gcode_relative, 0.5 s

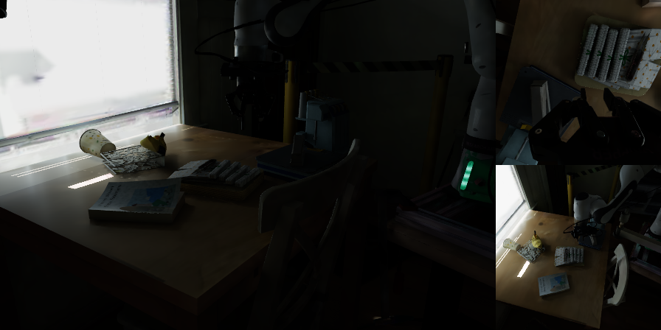R 470 385 165, 0 1 -100, 75 66 0, 36. Camera -438 1104 449, 75 -58 -33, -62 -79 0

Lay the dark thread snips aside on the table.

G91 G1 X23.1 Y49.2 Z-21.6 A-0.1 B0.0 C-5.6 S35.5
